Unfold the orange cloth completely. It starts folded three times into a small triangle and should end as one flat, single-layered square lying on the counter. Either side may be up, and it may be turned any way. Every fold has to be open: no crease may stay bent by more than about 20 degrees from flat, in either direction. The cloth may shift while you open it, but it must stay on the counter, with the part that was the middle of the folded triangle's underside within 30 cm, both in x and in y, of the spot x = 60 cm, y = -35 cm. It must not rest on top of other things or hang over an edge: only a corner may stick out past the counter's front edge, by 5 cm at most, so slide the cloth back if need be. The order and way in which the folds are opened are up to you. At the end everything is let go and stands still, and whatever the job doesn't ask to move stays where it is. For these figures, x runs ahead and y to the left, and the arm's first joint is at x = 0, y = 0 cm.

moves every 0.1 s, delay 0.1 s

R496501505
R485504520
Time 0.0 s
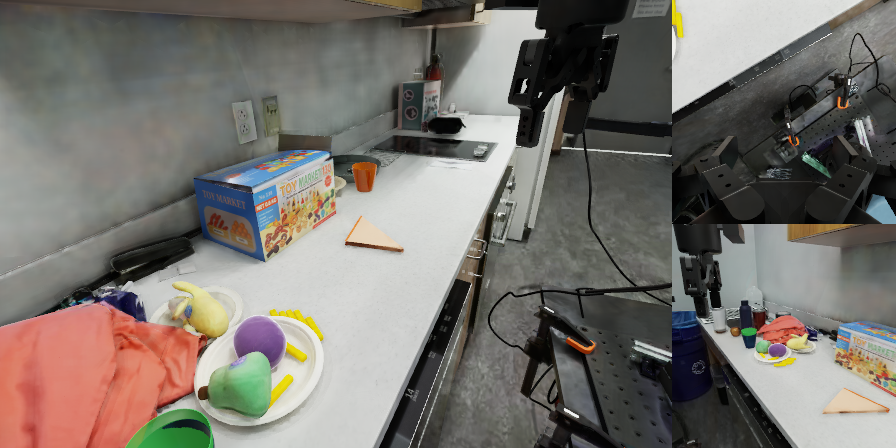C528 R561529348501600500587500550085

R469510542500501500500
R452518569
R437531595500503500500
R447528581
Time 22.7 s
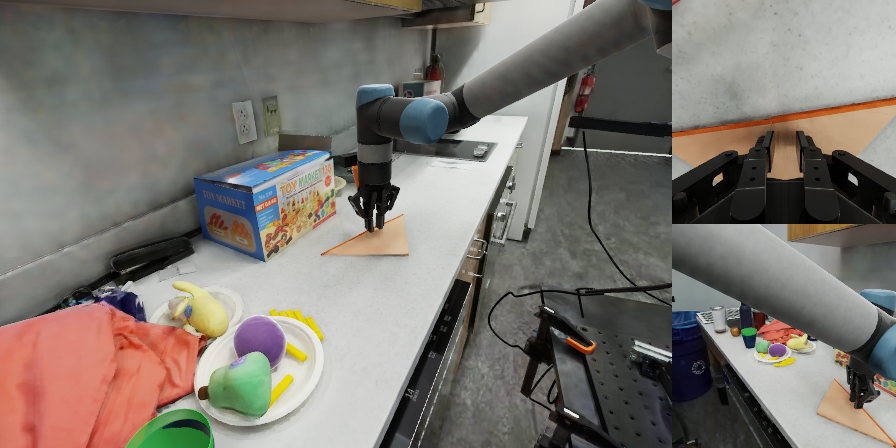C528 R519596429500600500588500547021

R510483509500516500508
R513485512500518500508
R515487514500518500512
R517490515500517500508
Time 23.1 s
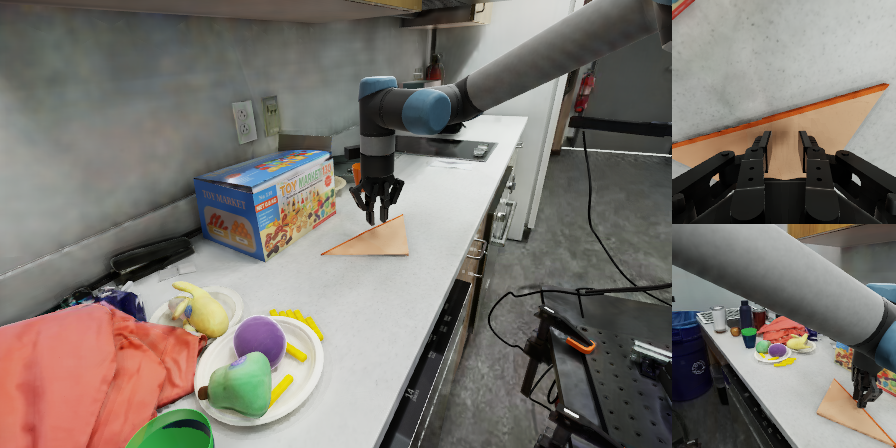C528 R522592431500600499594500533029

R518491516500516500505
R518492516500515500505
R514493512500512500500
R514495512501512500500
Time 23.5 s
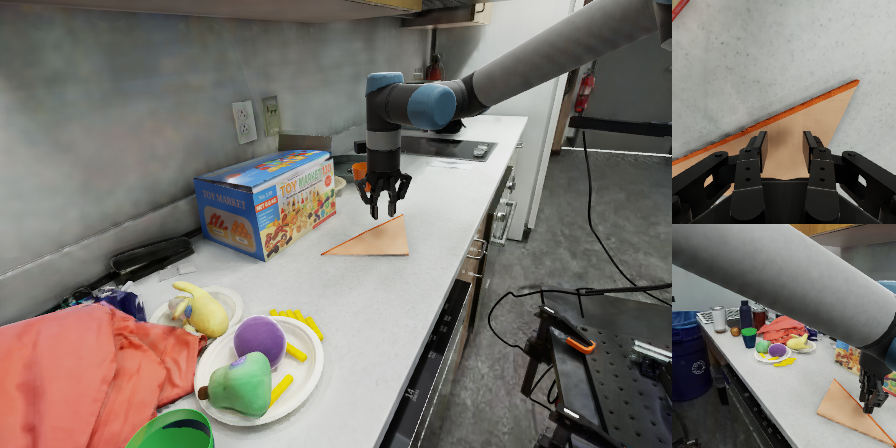C528 R526591435501600499598500521033

R514497513501512500500
R516498514501513500500
R517499515500514500500
R517502514500514500500
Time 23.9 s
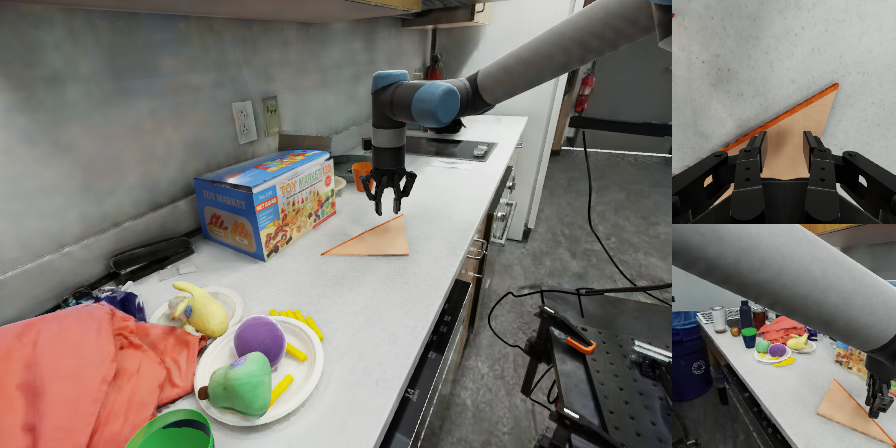C528 R529590438500600500599500510033

R516503513500513500500
R515505512500512500500
R513506510500511500500
R512507509500510500500
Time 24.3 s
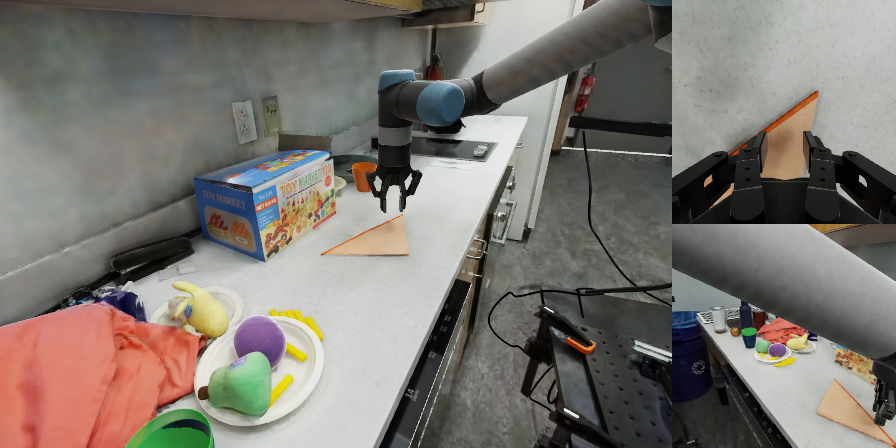C528 R532591442500600500600500501033

R511507507500509500500
R509508505500508500500
R507509504500506500500
R506510503499505500500
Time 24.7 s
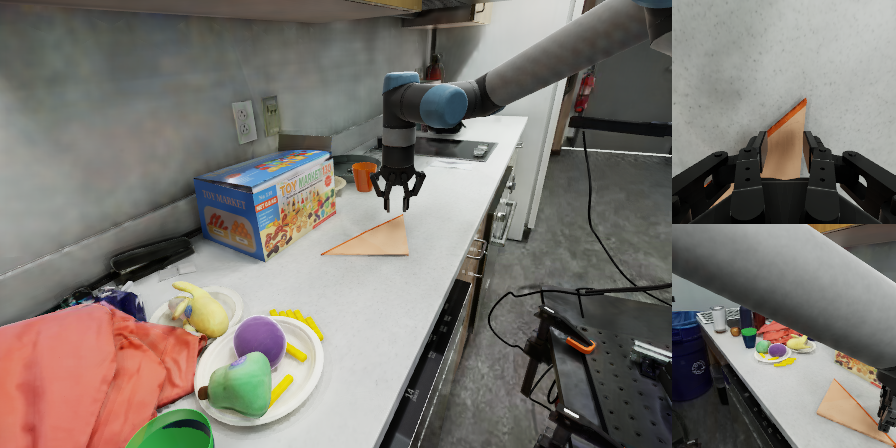C528 R535592444500600500600500492033

R505510502499504500500
R504510501499504500500
R504509501499503499500
R503508501500503499500
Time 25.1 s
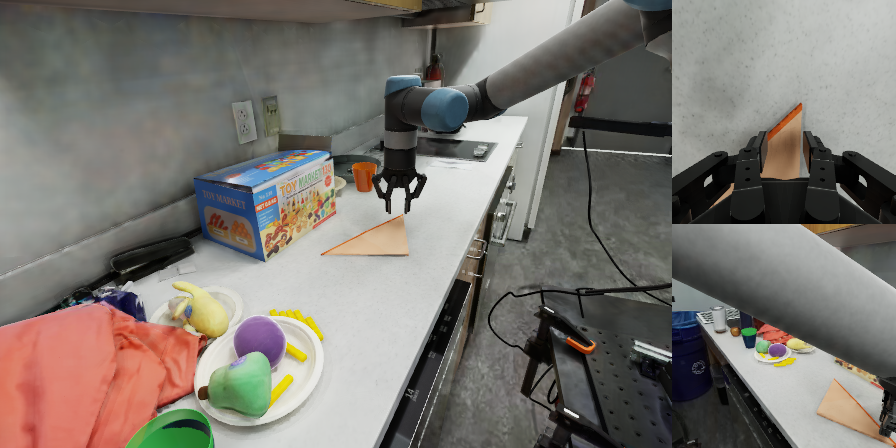C528 R536594445500600500599500489033

R503508500
R503507500
R503506500
R503506499
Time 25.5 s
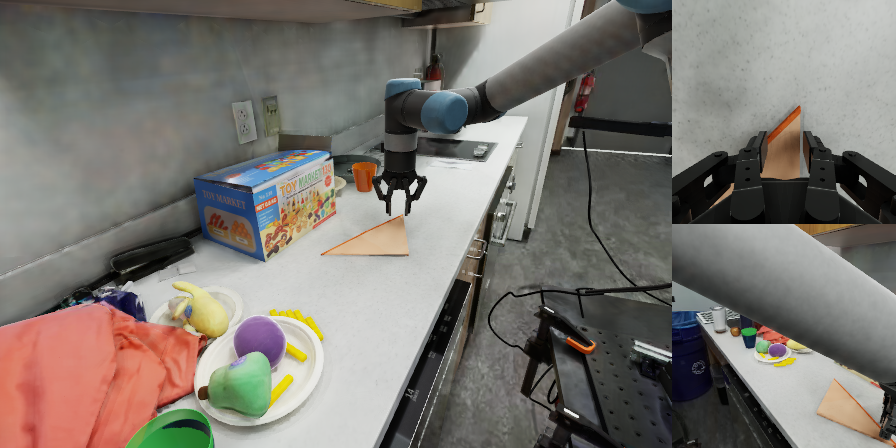C528 R536595445500600500599500487033

R502506499
R502506499
R502506499
R502506499
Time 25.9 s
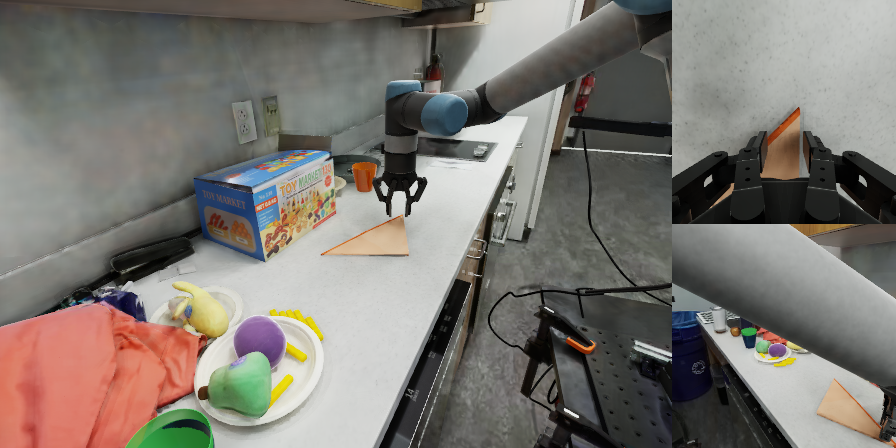C528 R536596445500600500599500487033

R502506499
R502506499
R502506498
R502506498
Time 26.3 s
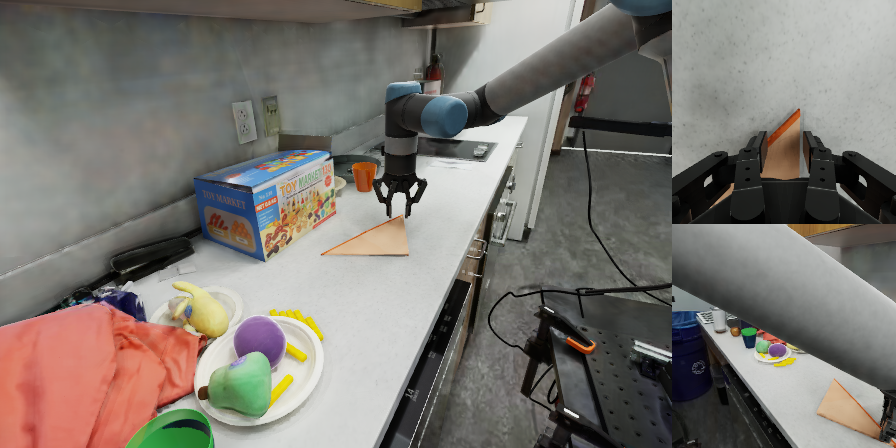C528 R536597446500600500599500487033

R502507498
R502506499
R502505499
R502503499
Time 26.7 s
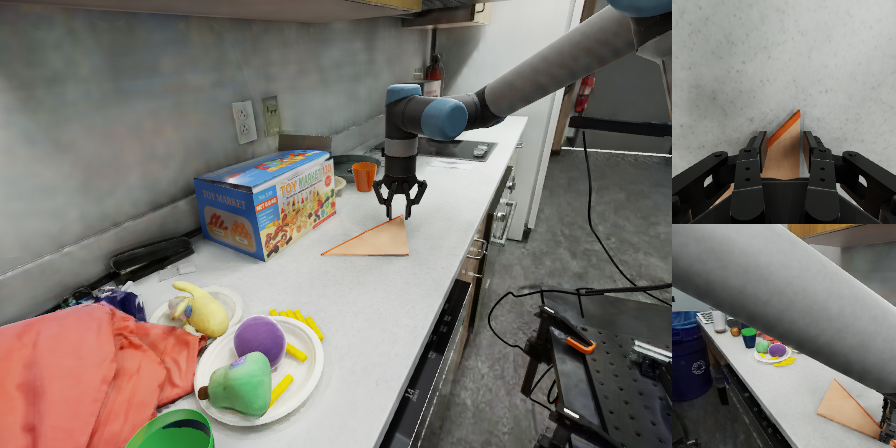C528 R536598446500600500599500487033

R502503499
R502502498
R502502498
R501502498
R501501499
R501501499
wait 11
R501501499
R500502499
R500502499499501500466
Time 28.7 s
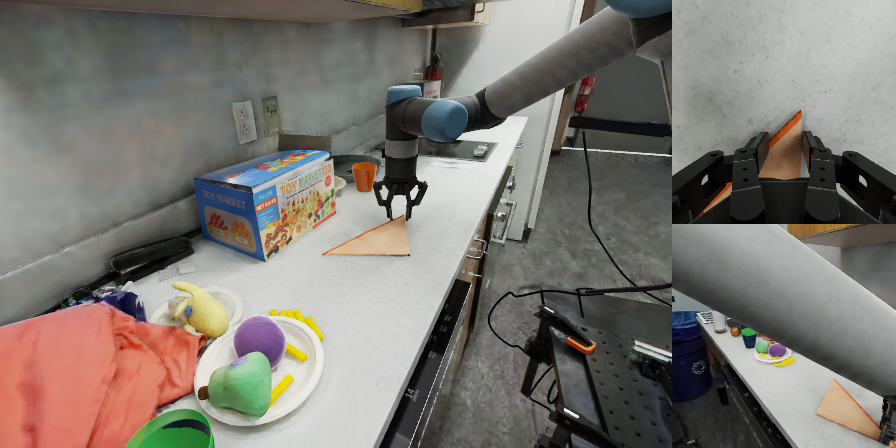C528 R537599445500600500599500487033

R500502499499501500466
R500501499499501500466
hold
R500498499500500501475
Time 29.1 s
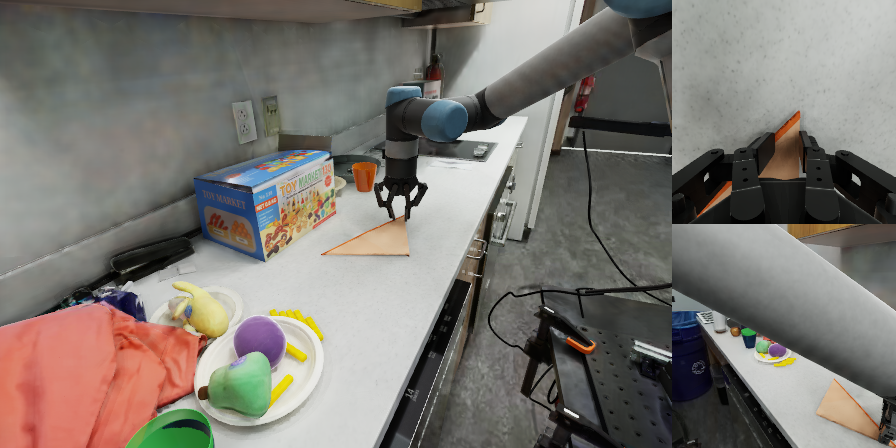C528 R537599445501600499599499486016

R500497499500500501484
R499497499500500501490
R499496500
R499496501
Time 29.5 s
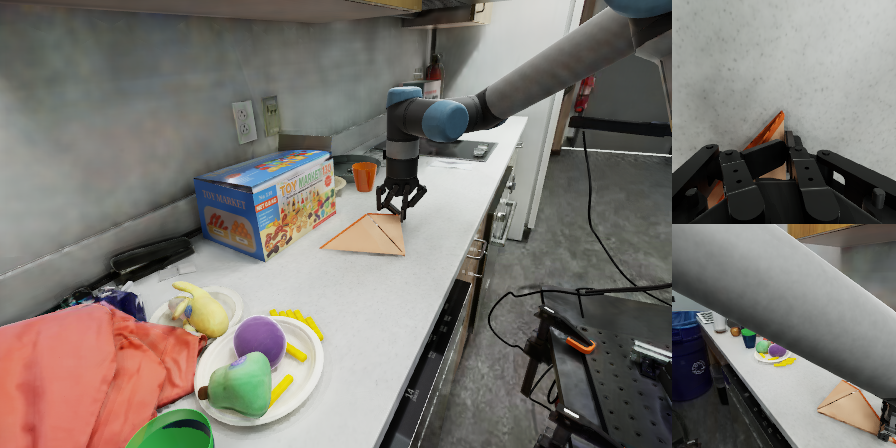C528 R538600445501600499599499486001

R499495501
R499496501
R499496501
R499497501
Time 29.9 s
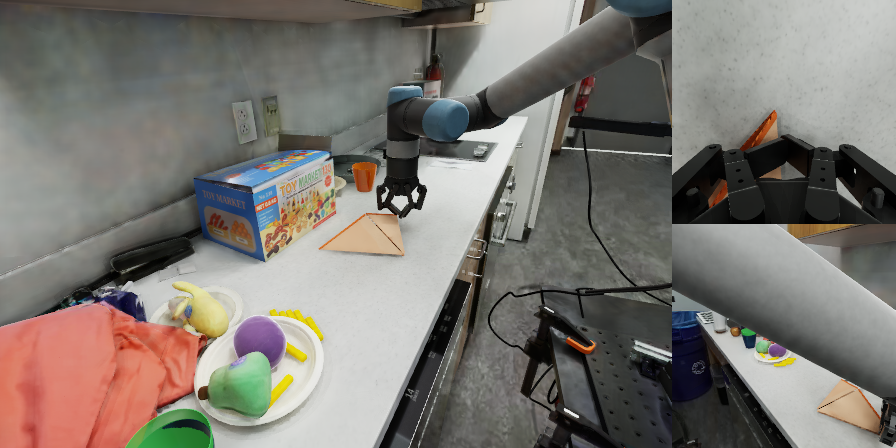C528 R538599445500600499599499486000

R499498501
hold
hold
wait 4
R500495500500500500514
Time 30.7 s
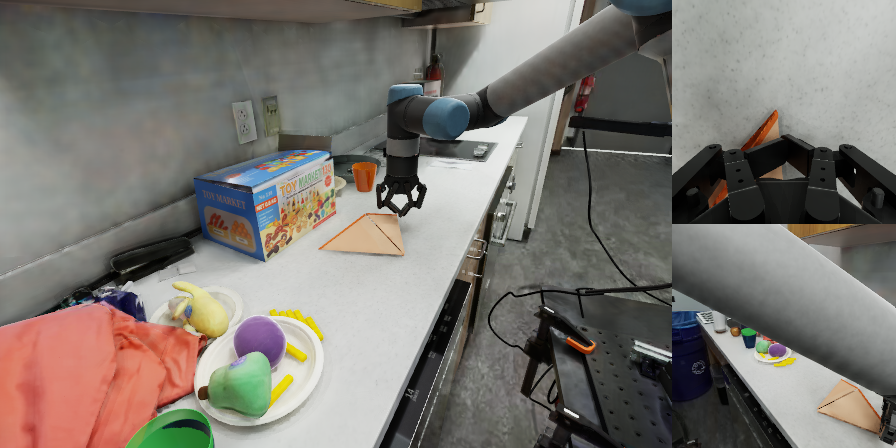C528 R537598445500600499599500486000

R500489500500500500512
R500483499500500500512
R500479499500500500540
R500477499500500500535
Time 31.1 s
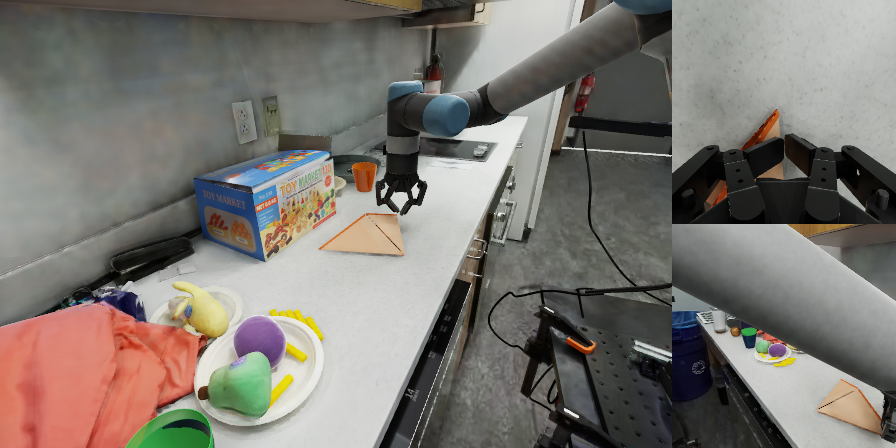C528 R537596445500600499599500486011

R500476499500500500529
R500477499500500500530
R500483499500500500521
R500488499500500500505
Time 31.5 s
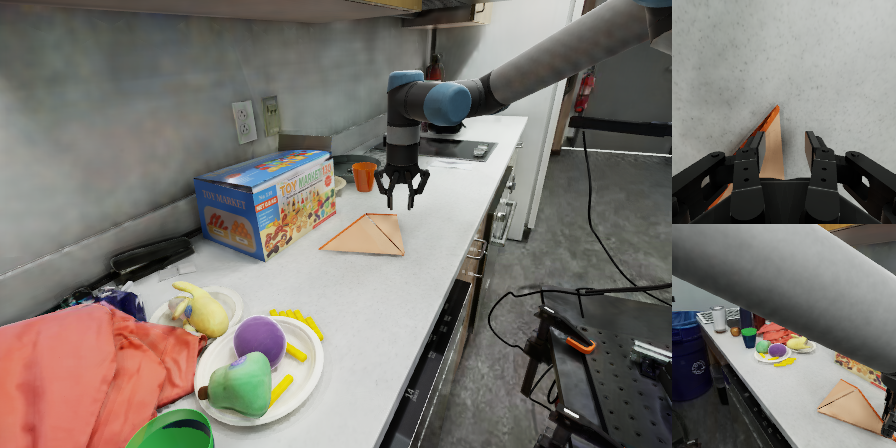C528 R537591445500600500599500486040

R500493499
R500496499
R500498499
hold
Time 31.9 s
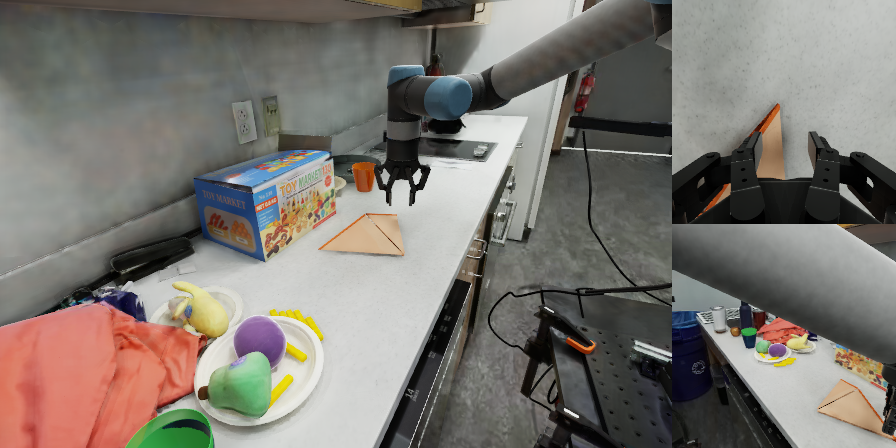C528 R537589445500600500599500486042

hold
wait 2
R496503500500499500491
R493505500500498500491
R490506500500497500491
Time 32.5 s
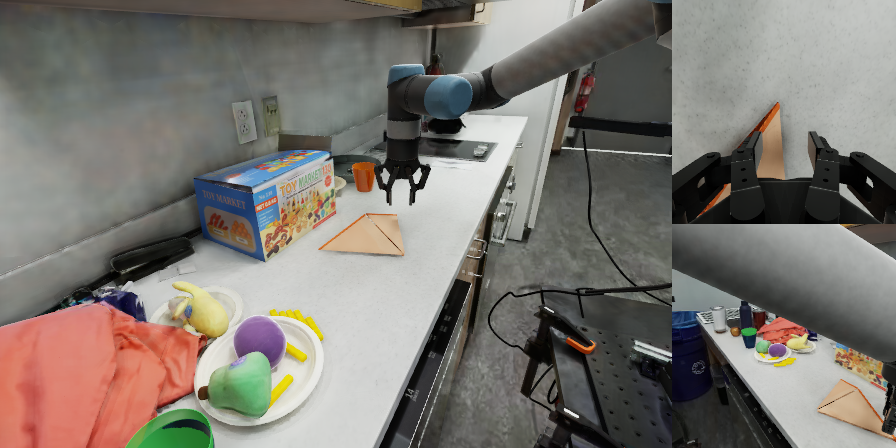C528 R537588445500600500599500486042

R489508501500496500490
R490510501500496499494
R492511501500496499500
R495512501500496499500
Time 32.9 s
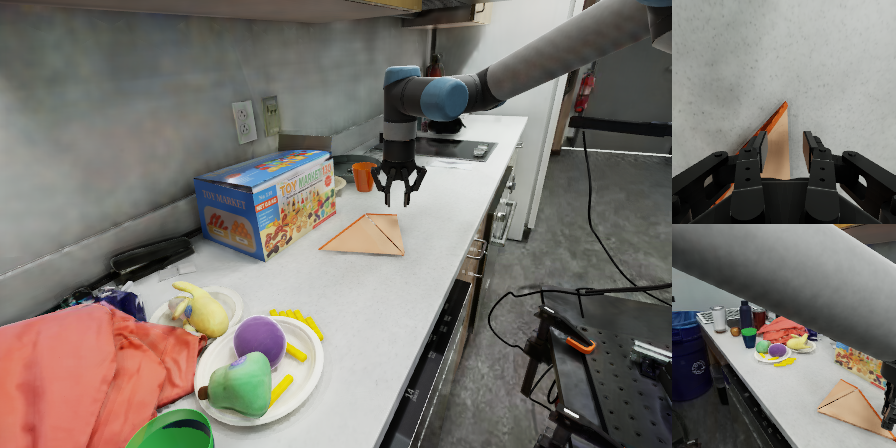C528 R535589445500600500599500489033

R496512501500496500500
R497512501500496500500
R498511501500497500500
R499511500
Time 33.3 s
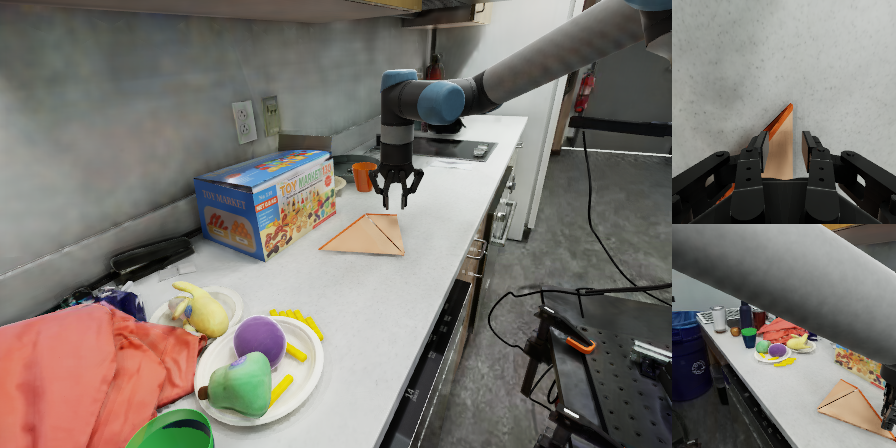C528 R534591445500600500600500492031

R499511499
R500511499
R500511499
R500511499
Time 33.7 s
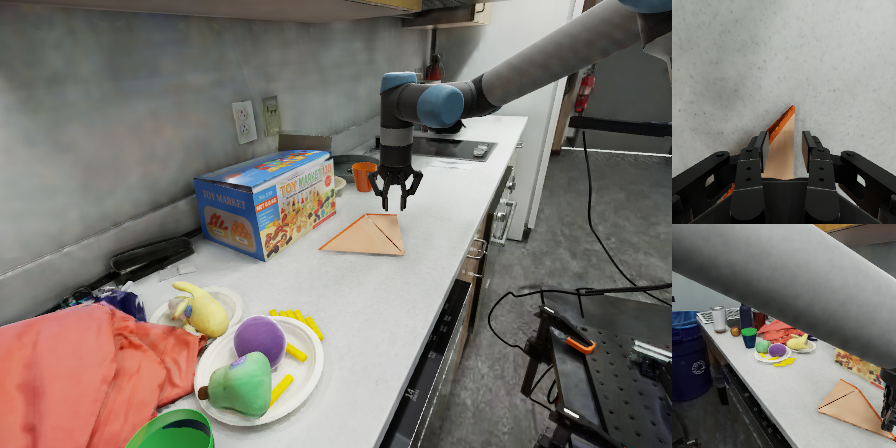C528 R533592446500600500600500493031

R500511499
R500511498
R500511498
R500510498
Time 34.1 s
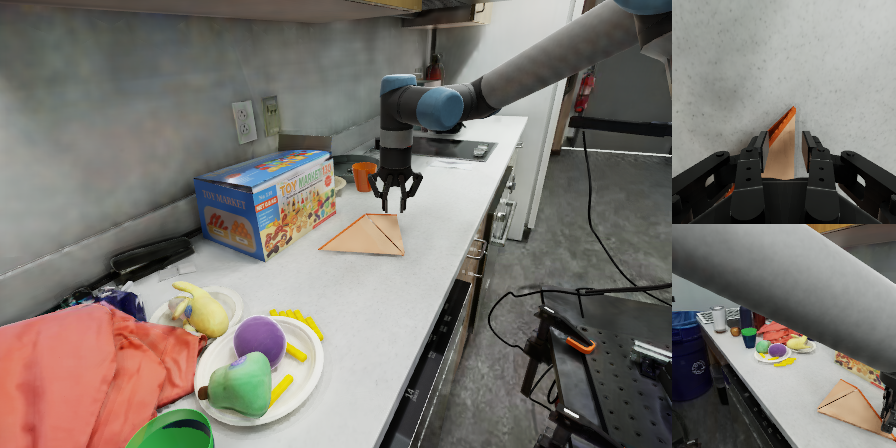C528 R533593446500600501600500493031

R501510499
R501510499
R501510499
R501510499
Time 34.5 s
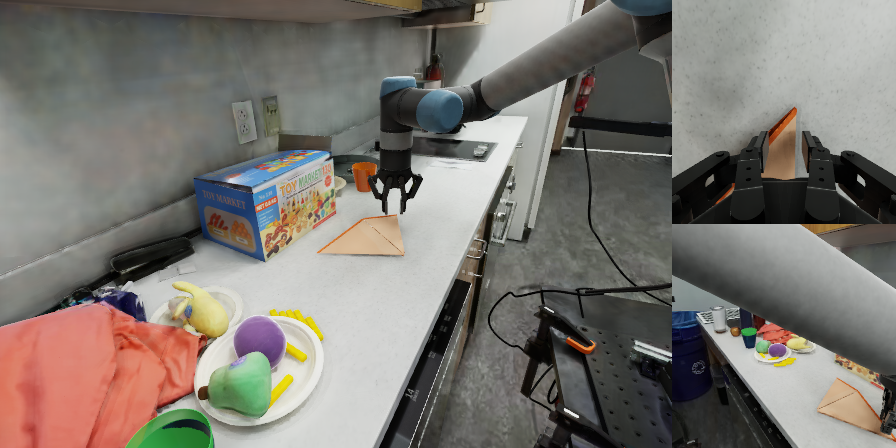C528 R533594446500600501600500493031

R501510499
R501509499
R501509499
R501508499
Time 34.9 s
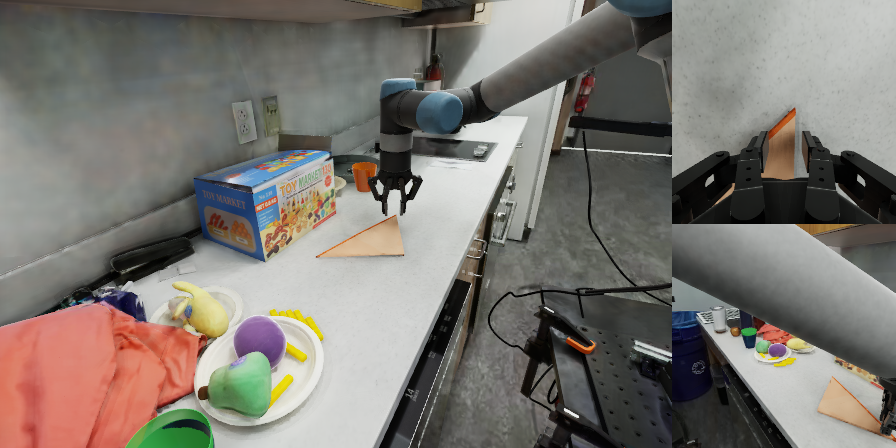C528 R533595446500600501600500493031

R501507499
R501506499
R501506499
R501506499
R501504499
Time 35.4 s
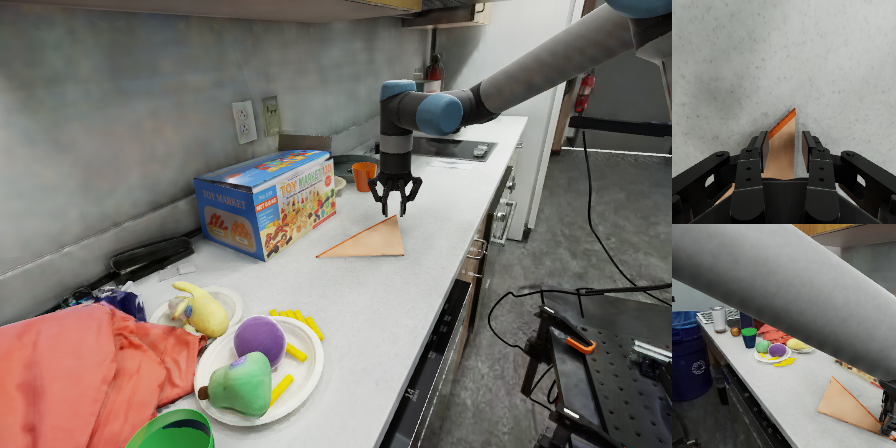C528 R533596445500600500600500493031

R500503499
hold
hold
hold
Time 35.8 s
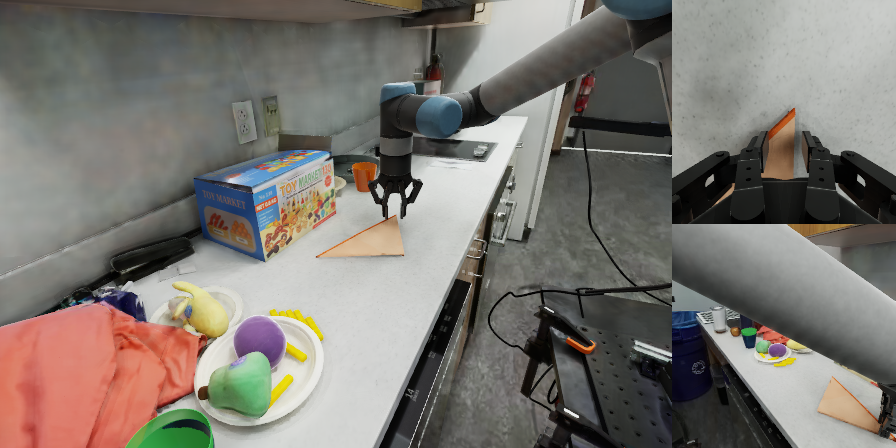C528 R534597445500600500600500494031

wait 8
R500500501
R500500501500499500469
R500500501500499500469
R500500501500499500469
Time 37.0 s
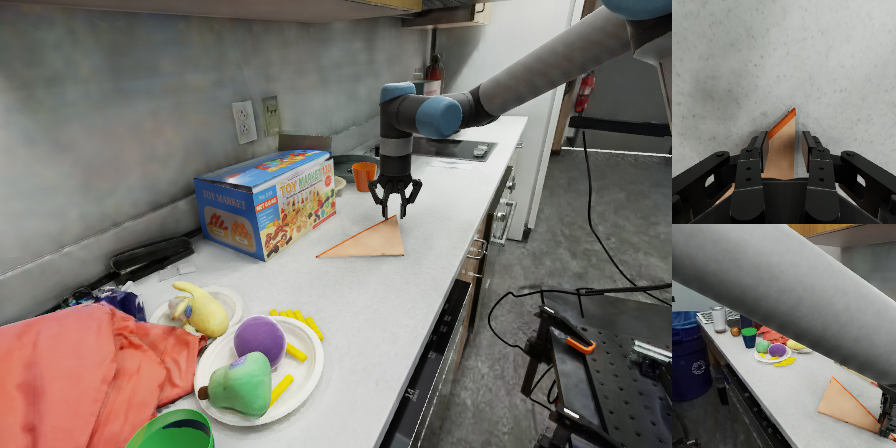C528 R533597445500600500600500494031

hold
R500500500500500500478
R501500500500500500492
R501500500500500500491
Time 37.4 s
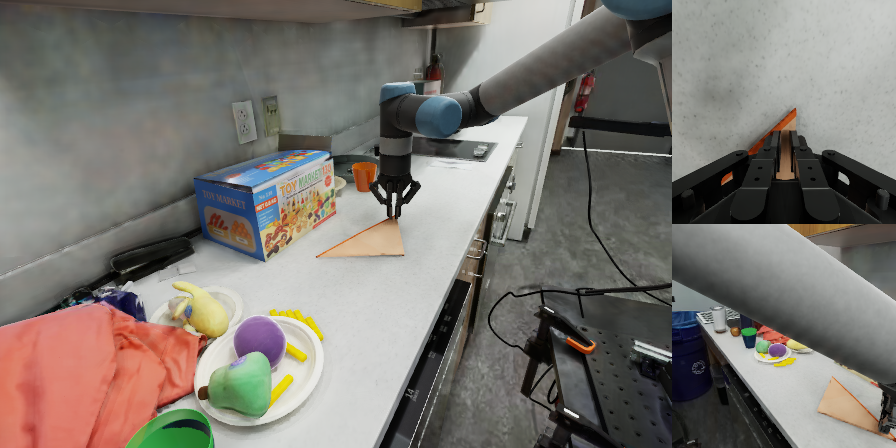C528 R533597445500600500600500494008

R501500500500500500491
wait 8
R500494499502500501491
R500488499504500502491
R499482498506500503491
R499479497508500503491
R499476497509500504491
R499476496509500504491
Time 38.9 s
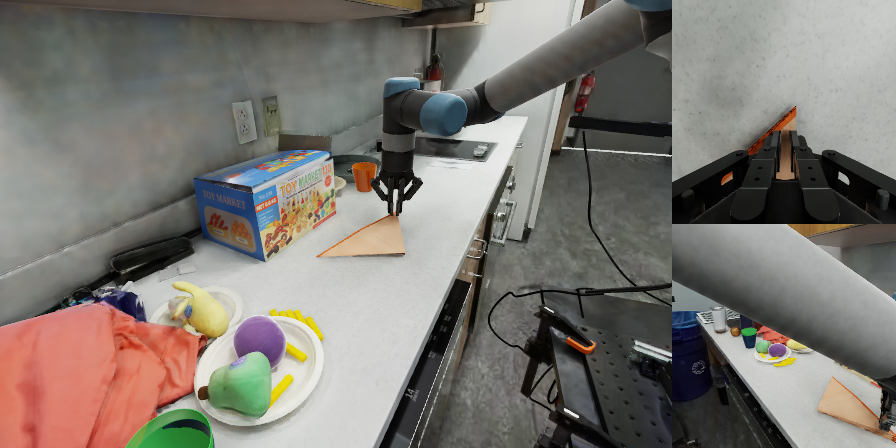C528 R534593445498600505600502494008

R499479497508499503491
R499479496508499503491
R499479496508499503491
R499478495508499503491
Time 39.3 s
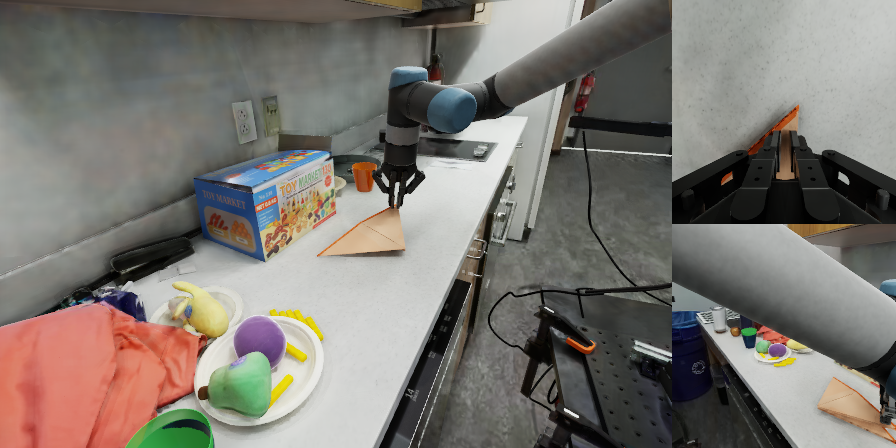C528 R534588444495599512600505495008

R499477494509499504491
R499476494509499504491
R499475494509499504491
R498479494508499503491
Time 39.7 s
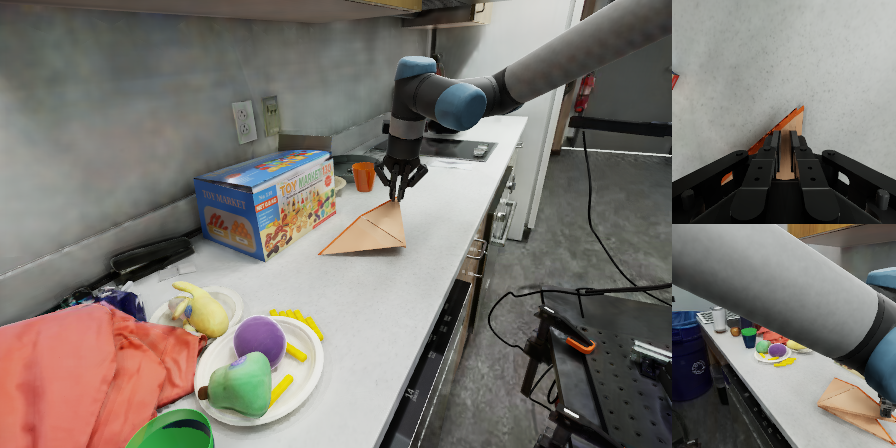C528 R534582443492598519600509496008

R499479494508499503491
R499479493508499503491
R499478493508499503491
R499477492509499504491
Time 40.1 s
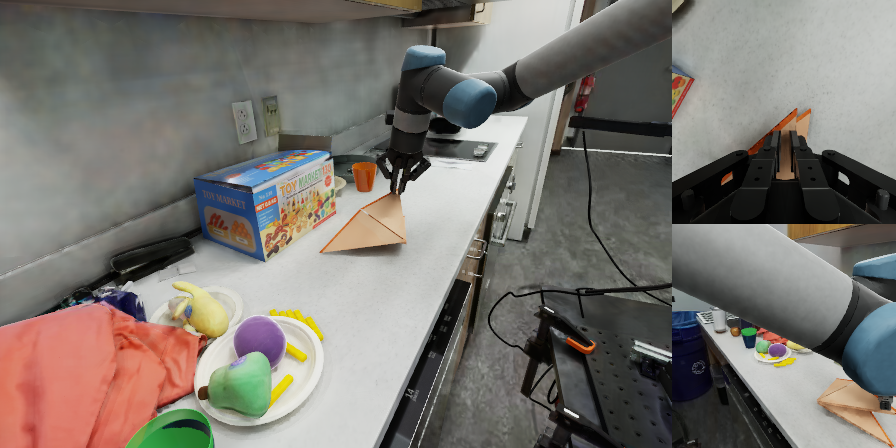C528 R534578442490596525599511497008

R499476492509499504491
R499476492509499504491
R499479493508499503491
R499479492508499503491
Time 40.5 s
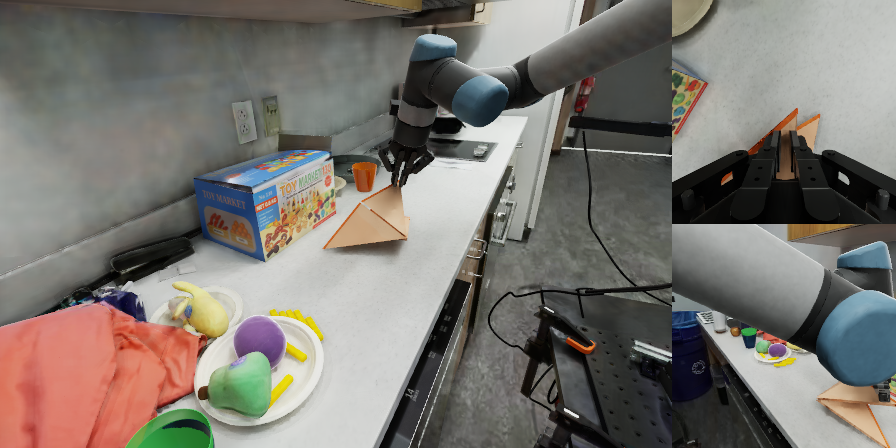C528 R535572440487594532599515498008

R500479492508499503491
R500478491508499504491
R500478490509499504491
R500477490509499504491
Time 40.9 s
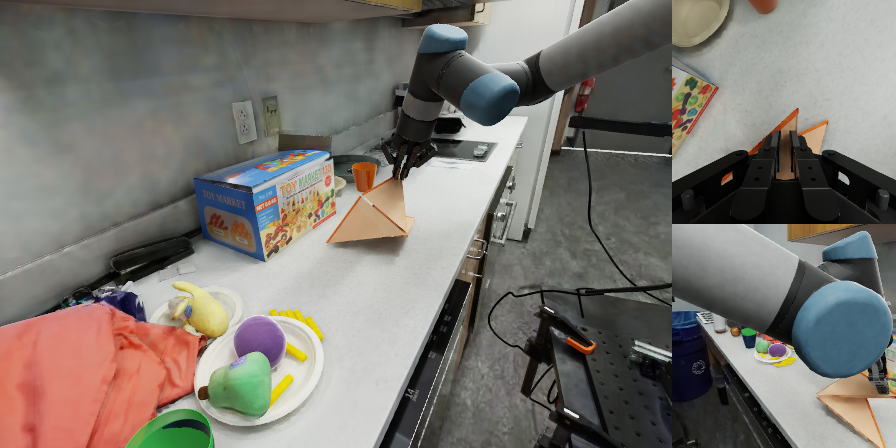C528 R535567439484591537599517500008

R500477490509499504491
R500480491508499503491
R500480490508499503491
R501480490508499503491
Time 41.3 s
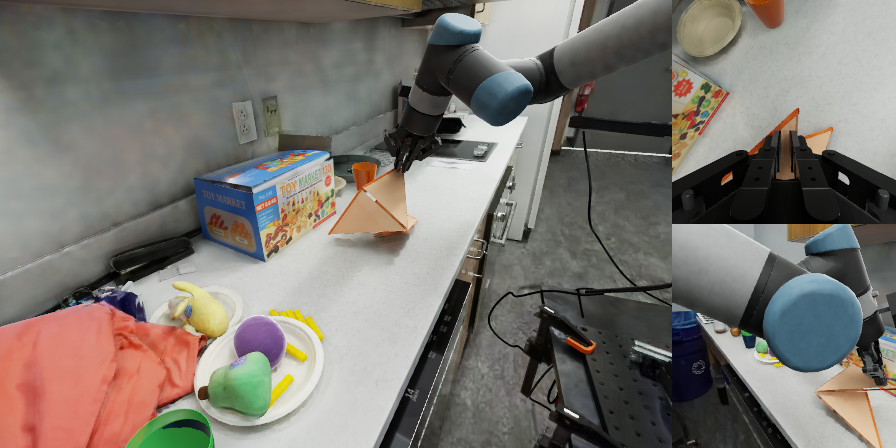C528 R535562437481587545598520502008

R501479489508499504491
R501478489508499504491
R501477488509499504491
R501477488509499504491
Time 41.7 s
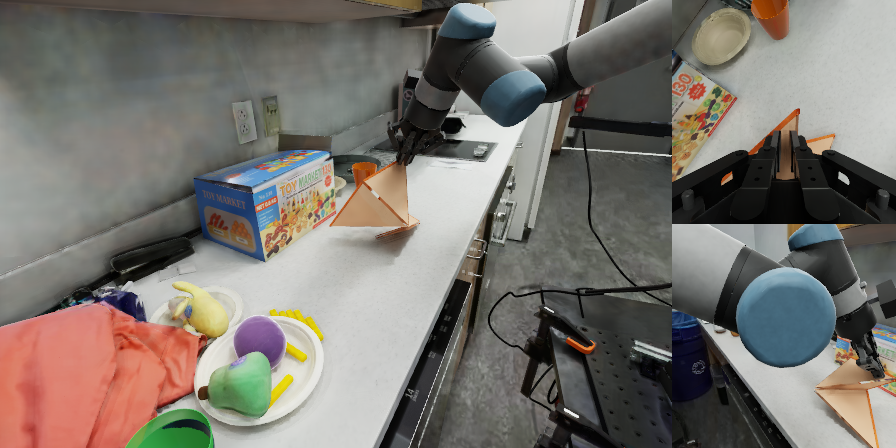C528 R536557434478584550597523504008

R500480489508499503491
R501480489508499503491
R501481489508499503491
R501480488508499504491
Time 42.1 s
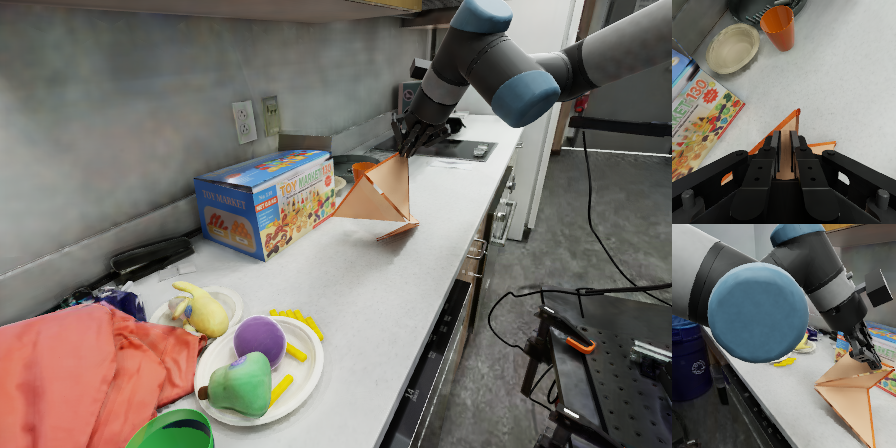C528 R537552432476579556597526506008

R501479487509499504491
R501479487509499504491
R502478487509499504491
R501481488508499504491
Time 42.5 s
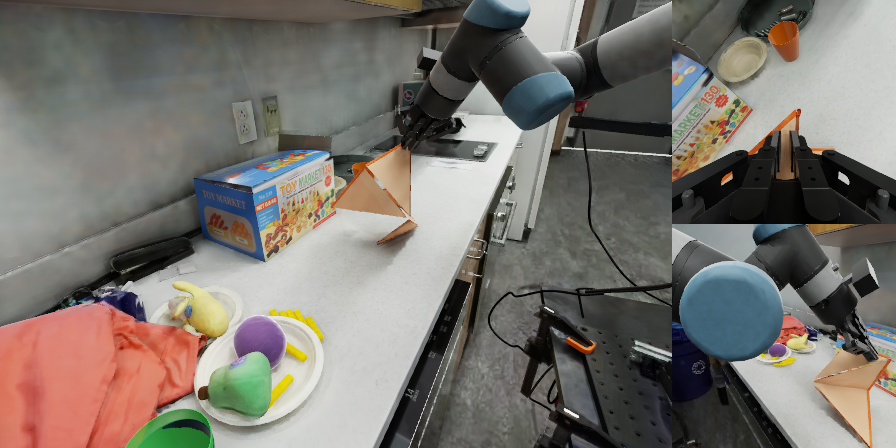C528 R537547429473574561596528508008

R502481488508499504491
R502481487508499504491
R502481486508499504491
R502480486508499504491
